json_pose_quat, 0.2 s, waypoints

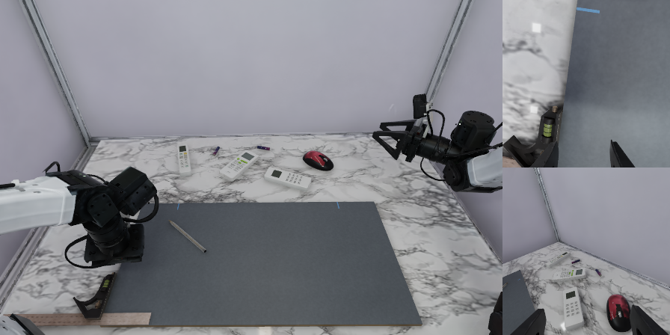R 453 -301 211, 60 80 1, 79 -59 -19, 68. L 210 299 76, 23 12 -97, 15 -99 -8, 40. Camera -186 36 656, 76 -2 -65, -3 -100 -1
{"right": {"position": [0.453, -0.301, 0.211], "rotation": [0.376, -0.658, -0.253, -0.602], "gripper": 0.068}, "left": {"position": [0.210, 0.299, 0.076], "rotation": [0.050, -0.989, -0.068, -0.119], "gripper": 0.040}}

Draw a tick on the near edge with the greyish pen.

{"right": {"rotation": [0.376, -0.658, -0.253, -0.601]}, "left": {"position": [0.246, 0.281, 0.074], "rotation": [0.093, -0.957, -0.171, -0.215]}}
